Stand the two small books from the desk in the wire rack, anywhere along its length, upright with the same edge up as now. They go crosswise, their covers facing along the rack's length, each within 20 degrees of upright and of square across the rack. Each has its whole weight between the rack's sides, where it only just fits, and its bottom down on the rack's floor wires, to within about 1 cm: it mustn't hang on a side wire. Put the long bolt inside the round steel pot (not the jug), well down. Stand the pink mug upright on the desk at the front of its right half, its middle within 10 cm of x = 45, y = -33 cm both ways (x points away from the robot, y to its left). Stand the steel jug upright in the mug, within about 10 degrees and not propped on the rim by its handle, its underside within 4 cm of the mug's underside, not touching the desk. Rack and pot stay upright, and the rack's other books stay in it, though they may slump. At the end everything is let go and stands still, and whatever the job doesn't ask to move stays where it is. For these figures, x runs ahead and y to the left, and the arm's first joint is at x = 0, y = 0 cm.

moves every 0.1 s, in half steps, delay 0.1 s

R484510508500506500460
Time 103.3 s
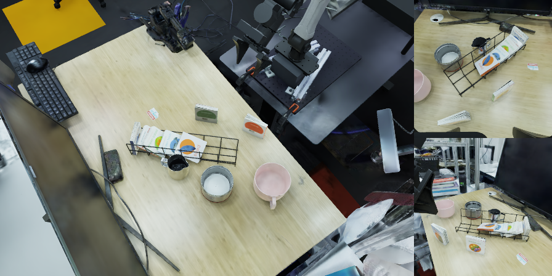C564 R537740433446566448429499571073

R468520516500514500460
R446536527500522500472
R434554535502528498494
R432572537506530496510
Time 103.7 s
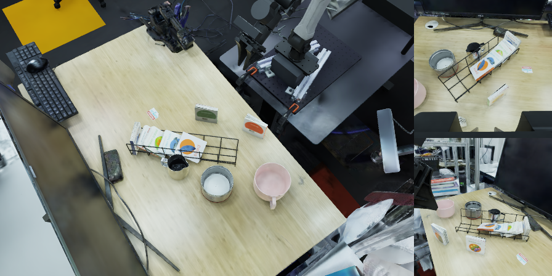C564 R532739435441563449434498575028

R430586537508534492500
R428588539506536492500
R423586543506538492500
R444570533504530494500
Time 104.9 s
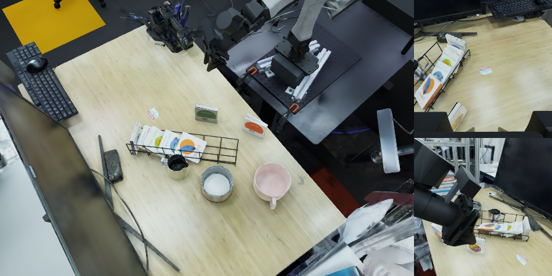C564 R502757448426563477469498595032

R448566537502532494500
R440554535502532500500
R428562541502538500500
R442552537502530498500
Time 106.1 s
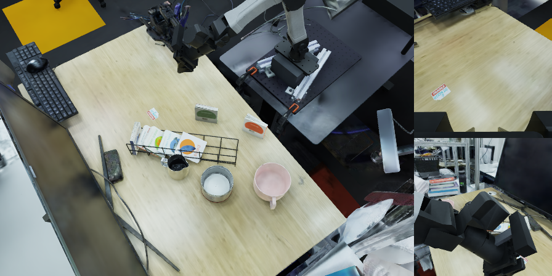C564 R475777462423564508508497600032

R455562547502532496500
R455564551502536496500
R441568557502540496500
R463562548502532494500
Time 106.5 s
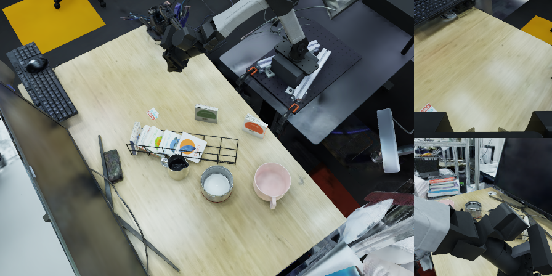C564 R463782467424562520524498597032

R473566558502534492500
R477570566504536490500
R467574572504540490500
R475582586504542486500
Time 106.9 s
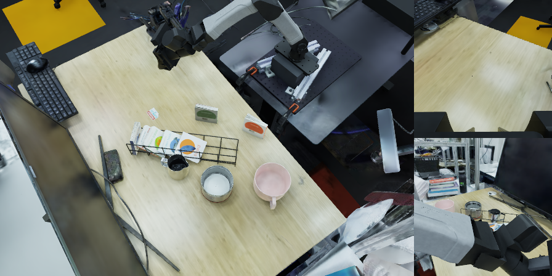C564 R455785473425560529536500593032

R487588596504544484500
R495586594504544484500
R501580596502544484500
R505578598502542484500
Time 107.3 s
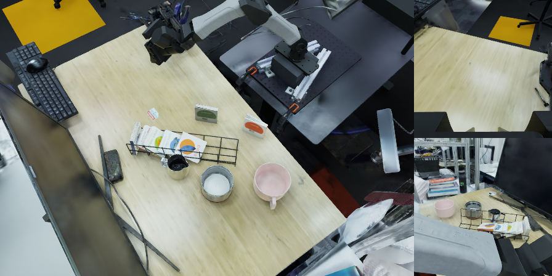C564 R448790485431559542553501585032

R509574600502542484500
R515572600502540484500
R523572592502538482500
R529572580502532480500
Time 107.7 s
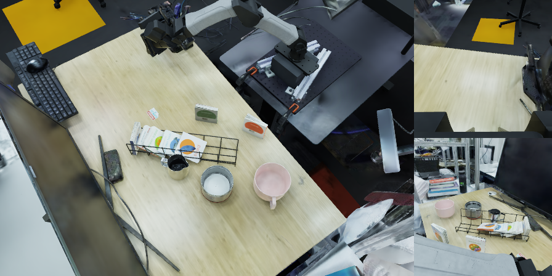C564 R443792501441559555569503572032

R531568564502528482500
R531566550502522482500
R532566542502520482500
R530564536502516482500
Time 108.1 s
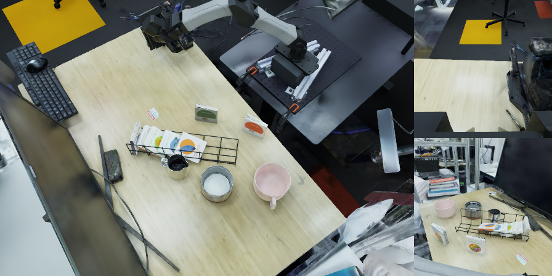C564 R443794509447559560576503565032

R530562532502516482500
R532562532502514482500
R530562530502514482500
R530562530502514482500
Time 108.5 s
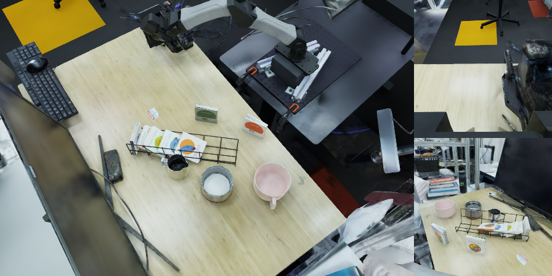C564 R442794512449560562579503562032

R530562530502514482500
R532562524502510482500
R532560520502508482500
R532560514500508484500
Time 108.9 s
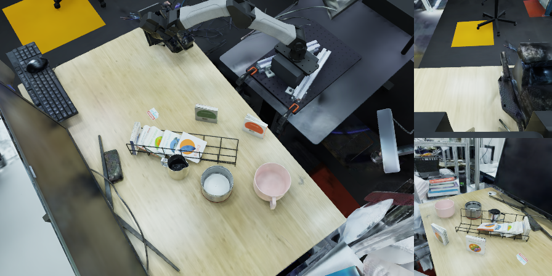C564 R442795514451559564580502560032

R530560512500506484500
R530560510502506482500
R530560510502506482500
R530556510502506484500
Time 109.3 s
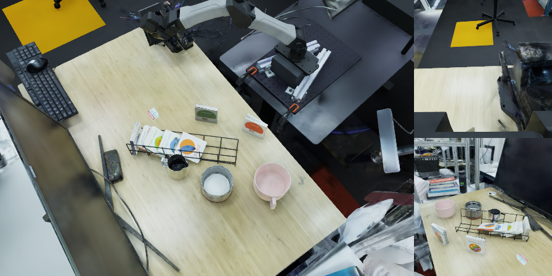C564 R443796515452560564581502559032

R522540508500504488500
R512516506500504494500
R506502502
hold
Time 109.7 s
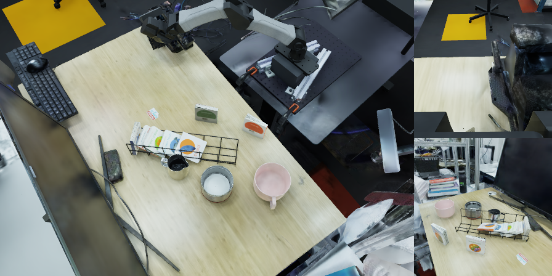C564 R446802516458563566582496557032

R496498496
R496498496
R496498496
R496498498
R496498498
R496498498
R496498498
hold
R496498498
R498496498
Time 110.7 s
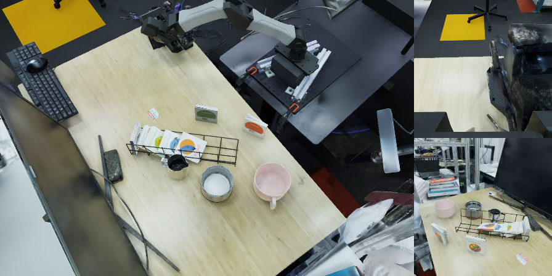C564 R446802517458563566583496556032

R498498500
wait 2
R506510508494502498491
R510518516490504496491
R510520514490504494500
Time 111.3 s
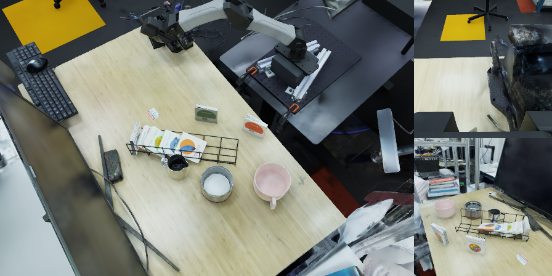C564 R446802517458563566583496556023

R510526516490504494500
R510530512490502494500
R508526504490500494500
R504524500490498496500
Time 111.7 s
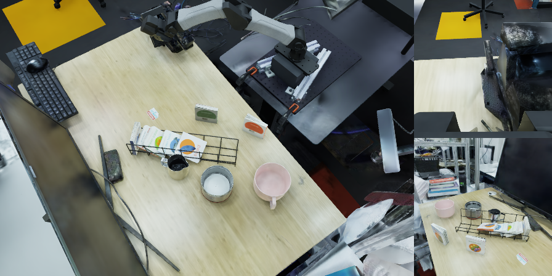C564 R447805520462565566584495554024

R500522500492498498500
R498518500492498500500
R496520504494498500500
R494522504494498500500
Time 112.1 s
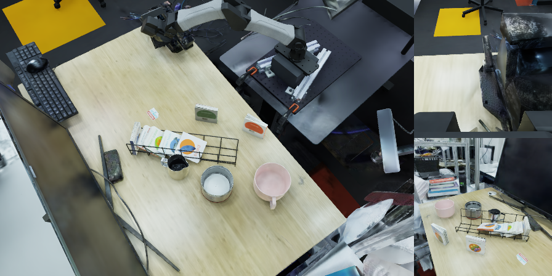C564 R447807521463566565584494554024

R492518504494498502500
R494512502494498502500
R494508500494498502500
R494508500494498502500
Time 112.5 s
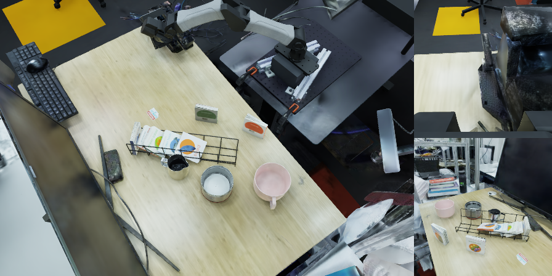C564 R447809521463566565584494553024

R494508500494498502500
R496508500
R498508500
R498508500
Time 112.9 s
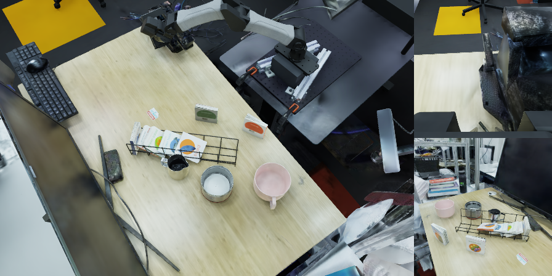C564 R447809521463567564584495554024

R498508500
R498508502
R500504502
R500500500
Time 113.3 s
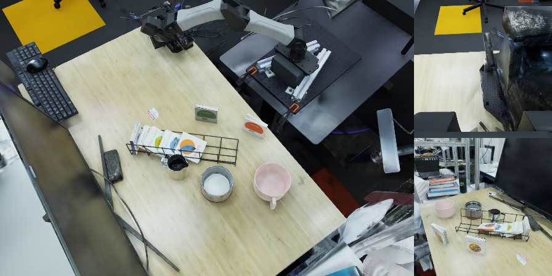C564 R447809521462567564584496554024

R500500502500500500477
R500500502500500500477
R504500502500500498490
R506500502
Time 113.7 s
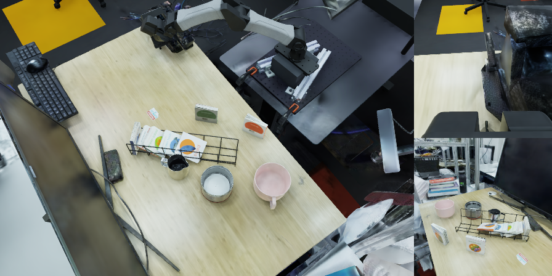C564 R446809521461568562584498554002

R506500502
R506500502
R506500502
R506500502
R504500502
R504500502
R504500502
R504500502
R504500502
R504500502
R504500500
R504500500
R504500502
R504500502
R504500500
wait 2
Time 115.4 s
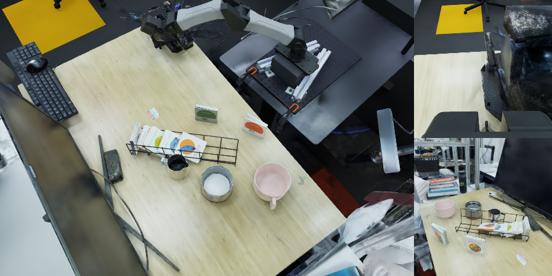C564 R446809521462568562584497554002

R496454494502498508498
R488406486504496516498
R492386462504488522498
R493364438504480526498
R479370446504482530498
R465382426502476536498
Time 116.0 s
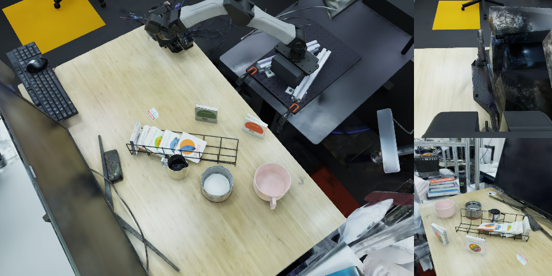C564 R453803519462569562582494557002

R469406408500470534498
R491432394500466526498
R483436414500472524498
R479428412500470526498
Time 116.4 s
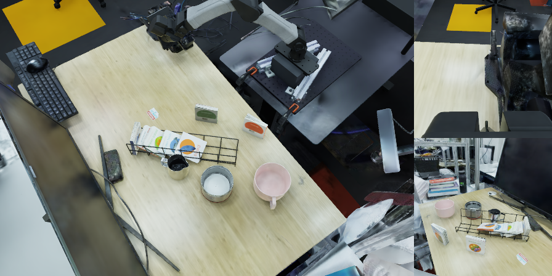C564 R456801508454568557575495566002

R479418412498470530498
R489414402498466530498
R479412418498472530498
R477412410496470530498
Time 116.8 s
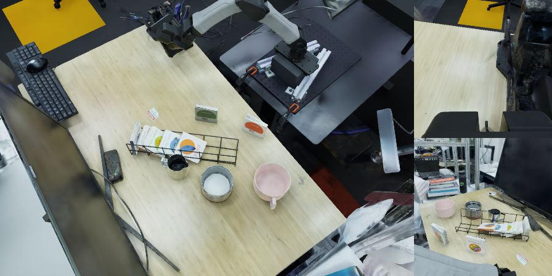C564 R460800500448568552567495574002

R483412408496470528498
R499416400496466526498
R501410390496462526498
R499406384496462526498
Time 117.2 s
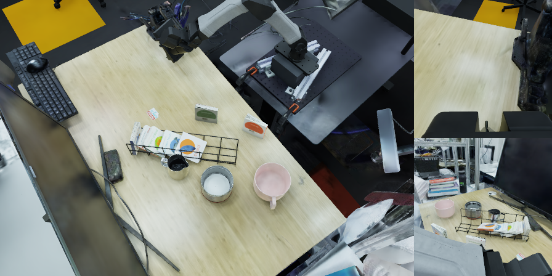C564 R463797489441568544558496582002

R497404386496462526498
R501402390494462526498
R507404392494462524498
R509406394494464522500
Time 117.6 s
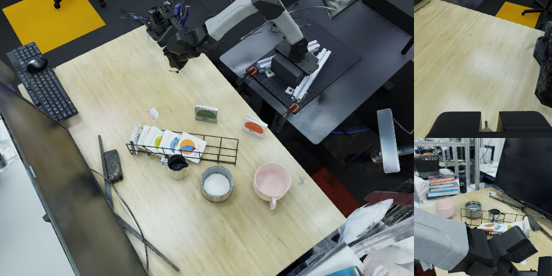C564 R467791475434567534543497590000

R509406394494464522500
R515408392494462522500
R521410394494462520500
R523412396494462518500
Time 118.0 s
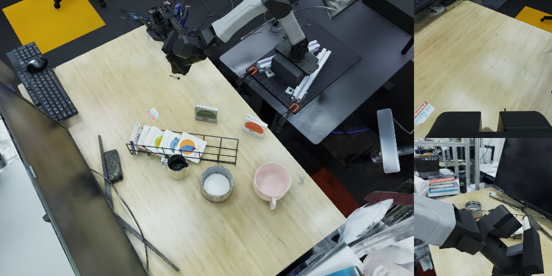C564 R470785462428565522528498596000

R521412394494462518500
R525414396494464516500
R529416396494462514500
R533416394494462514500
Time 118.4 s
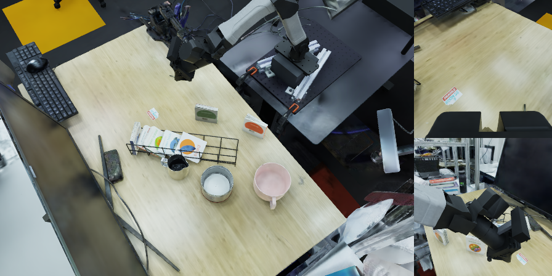C564 R475779447424564509510499599000

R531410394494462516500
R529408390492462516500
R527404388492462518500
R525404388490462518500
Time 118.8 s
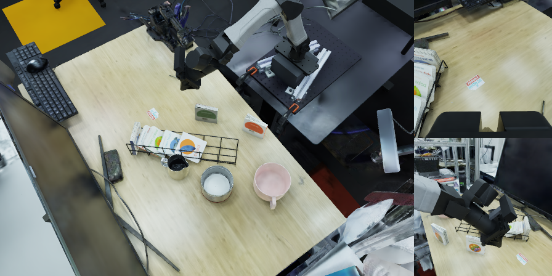C564 R480777436425566498496498600000

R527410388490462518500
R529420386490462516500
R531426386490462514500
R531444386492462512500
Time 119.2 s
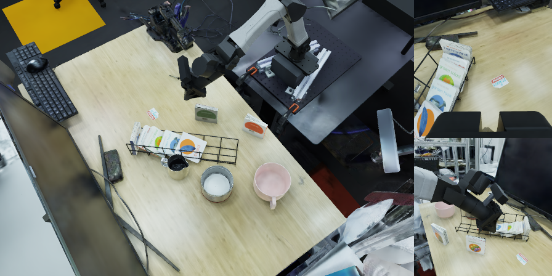C564 R485773422425565486480498598000

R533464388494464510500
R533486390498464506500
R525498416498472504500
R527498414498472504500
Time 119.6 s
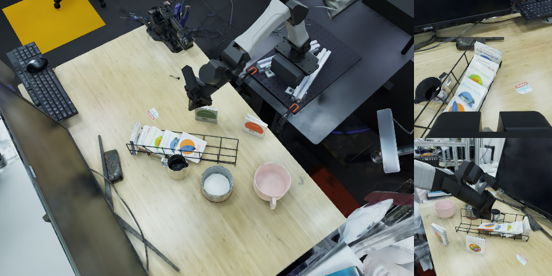C564 R490770407427563472463498593000

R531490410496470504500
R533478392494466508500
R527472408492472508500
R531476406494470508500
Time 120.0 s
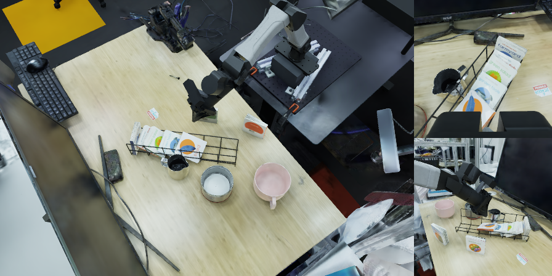C564 R493772399431564467454497589000

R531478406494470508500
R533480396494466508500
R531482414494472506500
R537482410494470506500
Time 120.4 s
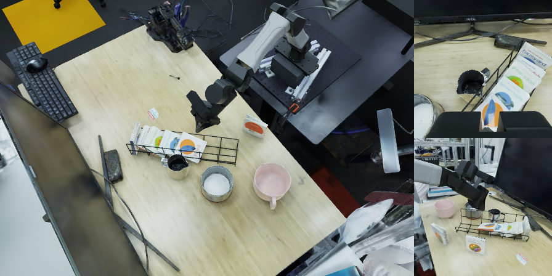C564 R497772386436563457443497582000

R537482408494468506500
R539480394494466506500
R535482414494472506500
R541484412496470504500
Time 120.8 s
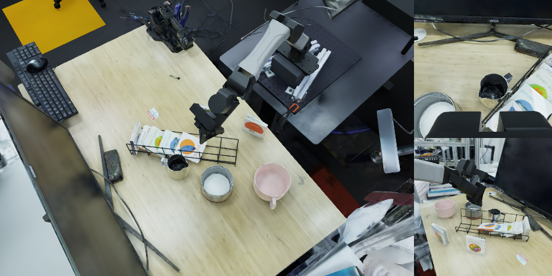C564 R500772377440563451435497576000

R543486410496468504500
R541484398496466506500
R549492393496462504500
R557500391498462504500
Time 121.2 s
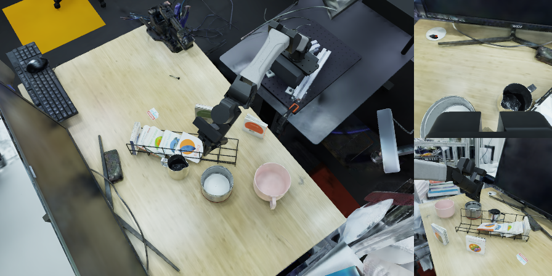C564 R503772366446562444426496567000

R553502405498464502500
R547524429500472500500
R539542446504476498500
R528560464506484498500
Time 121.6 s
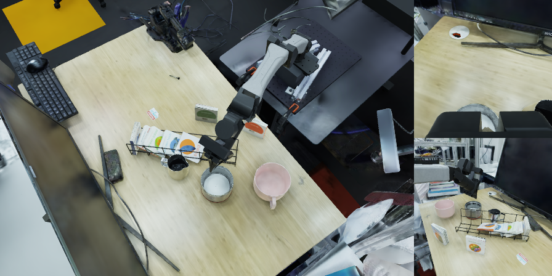C564 R508775354455563437417496556000

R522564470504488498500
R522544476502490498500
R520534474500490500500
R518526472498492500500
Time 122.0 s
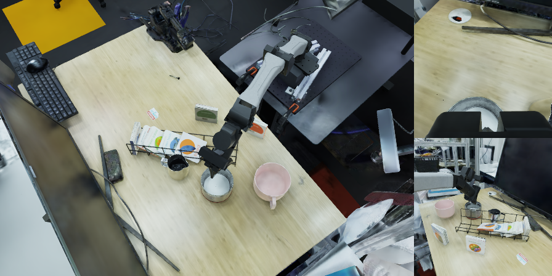C564 R509786354458568440416496554000

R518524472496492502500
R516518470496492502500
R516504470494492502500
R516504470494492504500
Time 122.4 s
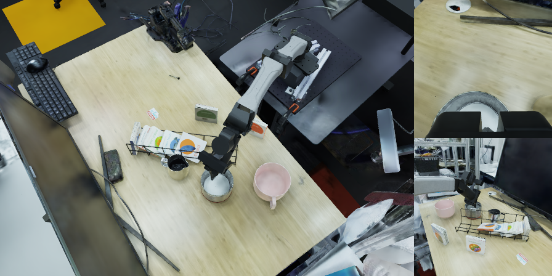C564 R509792354460570441416496553000

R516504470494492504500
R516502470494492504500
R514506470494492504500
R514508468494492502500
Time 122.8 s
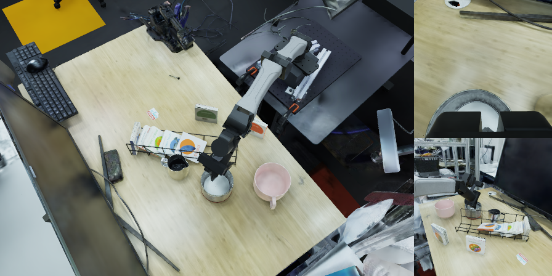C564 R509795354461572443415496553000

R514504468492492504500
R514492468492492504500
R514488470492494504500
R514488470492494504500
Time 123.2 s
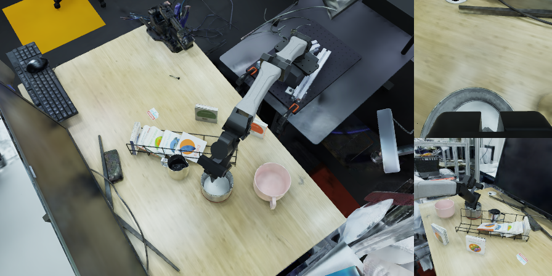C564 R509797354461572443415496553000

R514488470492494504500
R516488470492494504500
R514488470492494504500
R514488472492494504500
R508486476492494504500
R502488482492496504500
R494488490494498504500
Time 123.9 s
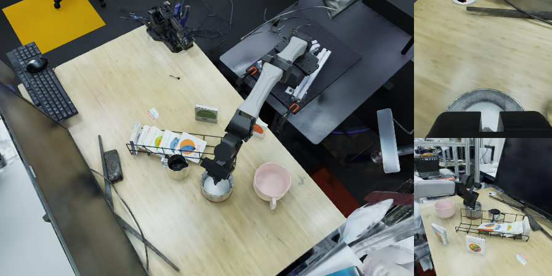C564 R512797351462571441414497551000

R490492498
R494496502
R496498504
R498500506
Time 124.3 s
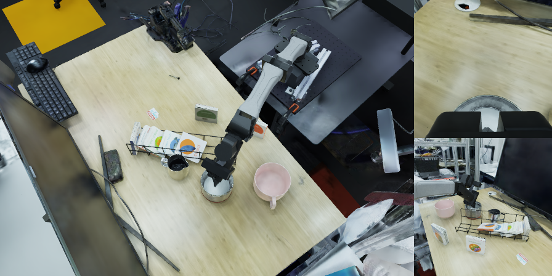C564 R511796350462569438413497550000

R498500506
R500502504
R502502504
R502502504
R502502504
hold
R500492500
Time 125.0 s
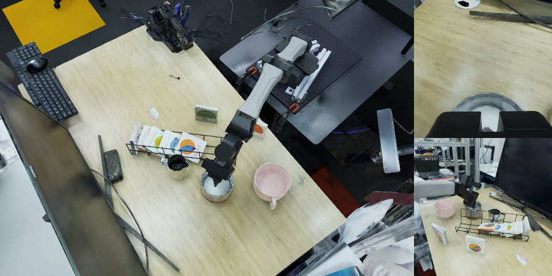C564 R512797350462570439413496550000

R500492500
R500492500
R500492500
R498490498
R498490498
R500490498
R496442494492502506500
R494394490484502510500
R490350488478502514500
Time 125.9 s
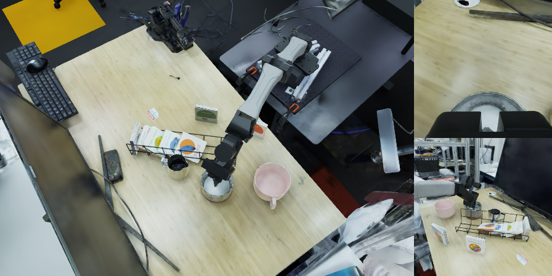C564 R512797350462570439413496550000

R488314484472502518500
R488348486476502514500
R490364502480504512500
R488380514482506510500
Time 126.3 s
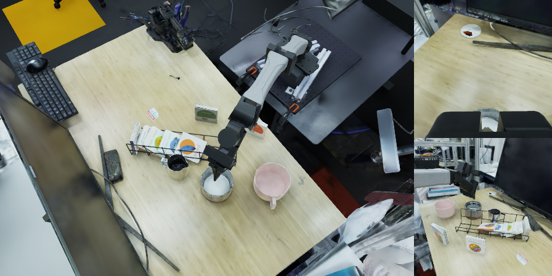C564 R511776348458560432414496550000

R485406544488512506500
R477422566490520504500
R469438572490522504500
R459456576490526502536
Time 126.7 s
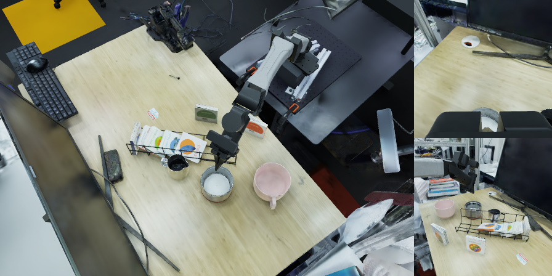C564 R511764356455557431415496553000

R457472580492530502536
R459482586494532500530
R467482560494526500508
R467480560494528502500
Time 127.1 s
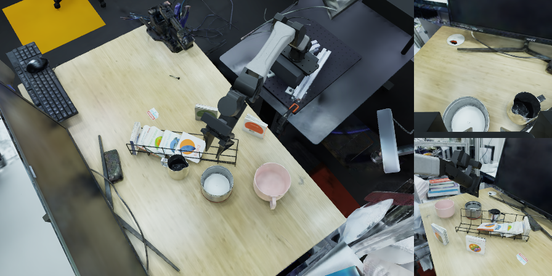C564 R507764369450559437421497561038

R467480566492528502500
R467486584494532500500
R467480566494528502500
R461478566494528504500
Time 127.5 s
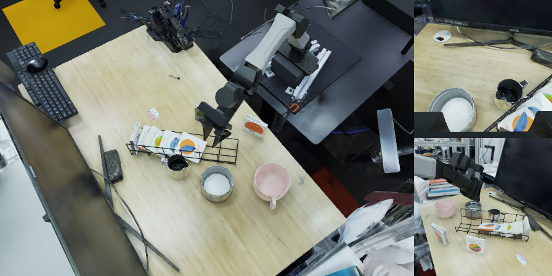C564 R505765377446560441426498567036

R465484570494528504500
R469492584496530500500
R471490566496526500500
R465488568494528502500
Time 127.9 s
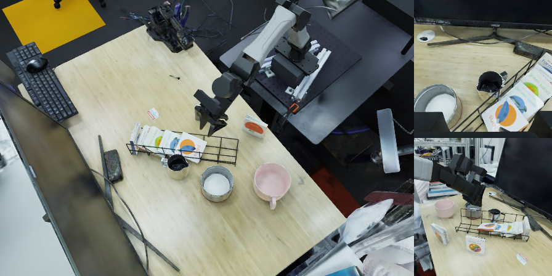C564 R501766390440561448434498575036

R467490572494528502500
R471496586496530502500
R471490568496526502500
R469488568496528504500
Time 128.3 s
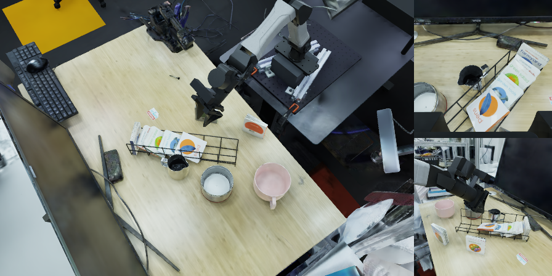C564 R498767399437562453440499580036

R469490572496528502500
R471496586496530500500
R473494570496526502500
R471496572498528502500
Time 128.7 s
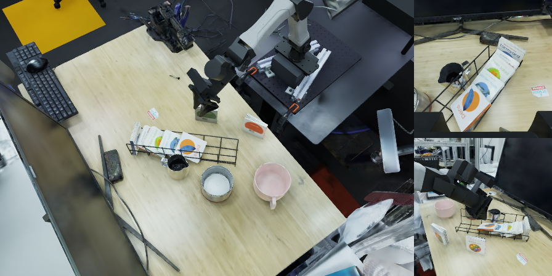C564 R495768409434563460448499585036

R471498572498528502500
R471504586498530502500
R477500568498526502500
R473502572498528502500
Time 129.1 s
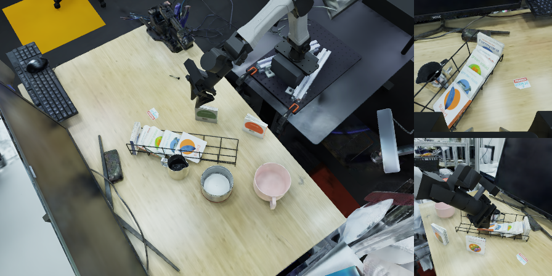C564 R492770420431564467456499590036

R471504572498528504500
R473512584498530502500
R477508568498526502500
R473510570498528502500
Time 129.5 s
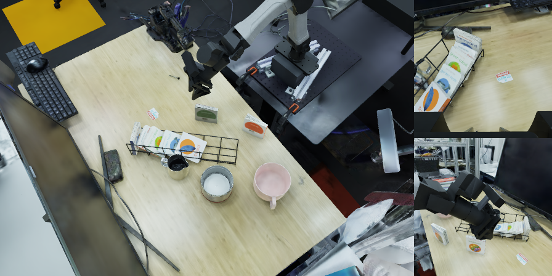C564 R489774431429566474465499594036

R473512570498528504500
R473522580498530504500
R477516566498526504500
R475518568500528504500
